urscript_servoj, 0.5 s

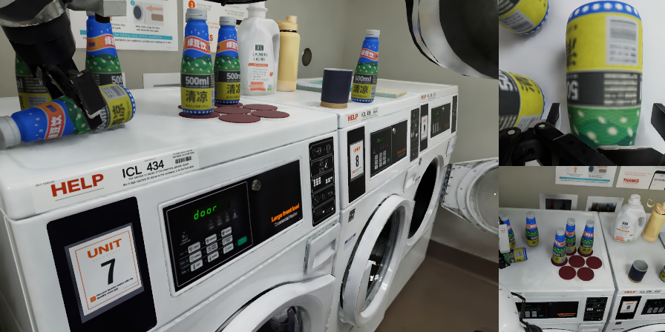R joints 25 40 -2 -53 -29 101 -70, 763 204 30, 33 -39 -86, -94 -16 -29, 85. Camera 202 432 145, 61 -72 -33, -75 -66 5
servoj([0.4376, 0.6967, -0.0314, -0.9194, -0.5076, 1.7647, -1.2177])
rq_move(0)

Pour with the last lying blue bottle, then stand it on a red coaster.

servoj([0.4346, 0.7271, -0.0284, -0.8872, -0.4985, 1.7677, -1.2162])
